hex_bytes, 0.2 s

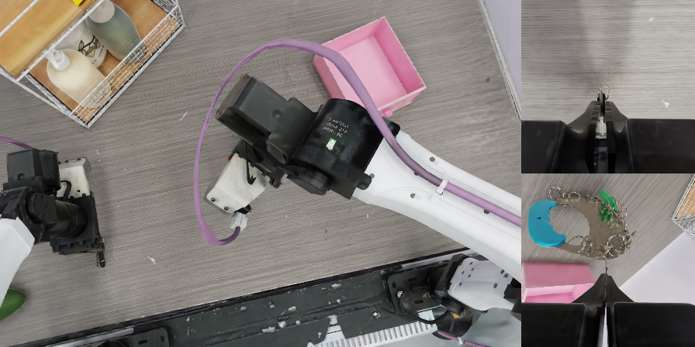R 5 569 182, -33 91 27, -76 -42 49, 2. L -308 725 2, 0 100 -1, 98 0 22, 4. Camera 764, 0 98 18, 100 0 0

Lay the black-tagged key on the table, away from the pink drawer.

8028038038098167F8FFF7FE800804800800800FFF
